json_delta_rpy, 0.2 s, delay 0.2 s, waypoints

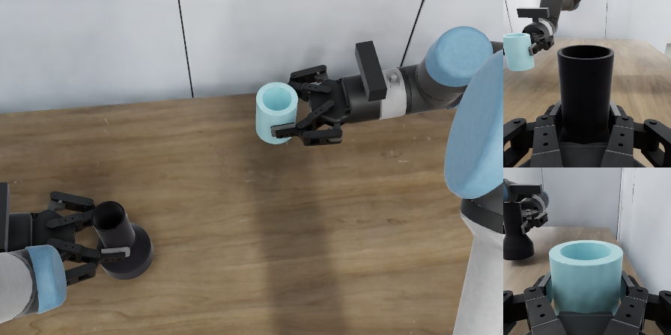R 640 -34 85, -3 99 -10, 100 3 0, 60. L 451 212 89, 7 -97 -22, -100 -7 0, 41. Camera 114 57 828, 50 -5 -86, -10 -100 0

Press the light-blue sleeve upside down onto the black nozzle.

{"right": {"position": {"x": -69.8, "y": 16.4, "z": 88.7}, "rotation": {"roll": 0.5, "pitch": 0.1, "yaw": 0.0}, "grip": 0.23}, "left": {"position": {"x": -7.9, "y": -105.7, "z": 5.0}, "rotation": {"roll": 0.0, "pitch": 0.1, "yaw": -13.3}, "grip": 0.01}}
